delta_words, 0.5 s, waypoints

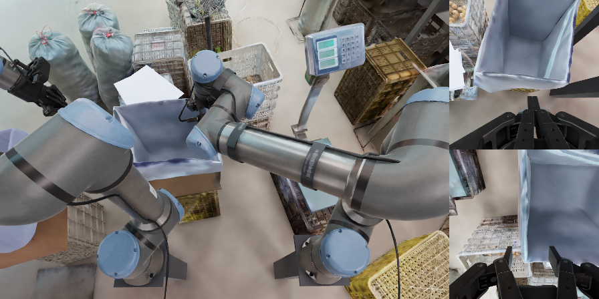R -71 732 550, -6 95 30, -98 0 -19, 53. L -509 680 504, 45 89 1, 30 -14 -94, 1. Camera 1733, -2 88 47, 100 2 0

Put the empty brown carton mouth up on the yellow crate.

done
